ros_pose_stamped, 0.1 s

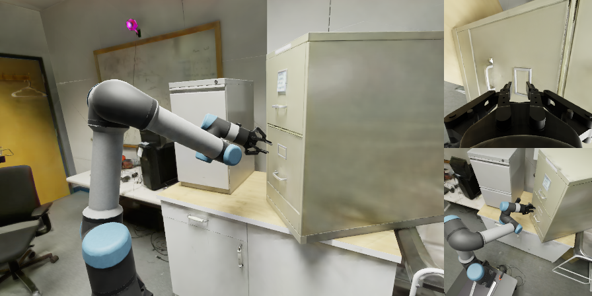R 635 -212 361, 59 -67 -45, 29 -34 89, 30. Camera -253 -555 592, 81 53 -24, 54 -84 -5
pose: {position: {x: 0.6349, y: -0.2117, z: 0.3607}, orientation: {x: 0.798, y: 0.296, z: 0.186, w: 0.491}}
gripper: {position: 0.0300}

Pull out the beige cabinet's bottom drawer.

pose: {position: {x: 0.6193, y: -0.2099, z: 0.2739}, orientation: {x: 0.801, y: 0.300, z: 0.184, w: 0.484}}
gripper: {position: 0.0302}
